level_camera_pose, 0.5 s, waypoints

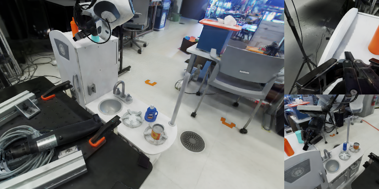R -320 266 771, -83 53 17, 20 0 98, 0. Camera 675, 6 61 79, 99 -10 0
R420566443417553517520500598000

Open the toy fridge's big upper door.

R408568430418555516519500598000
